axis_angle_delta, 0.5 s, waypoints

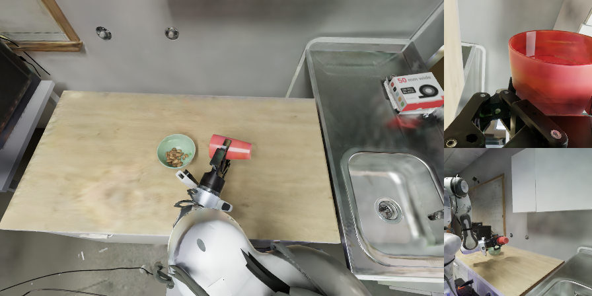R 488 64 193, 91 -39 13, -7 16 99, 70. Camera 143 86 855, 45 0 -89, 1 -100 0

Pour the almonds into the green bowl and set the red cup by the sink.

position: -5.3 -9.3 -0.9; rotation: 0.64 -0.65 -0.40 39.5; gripper: 3.0
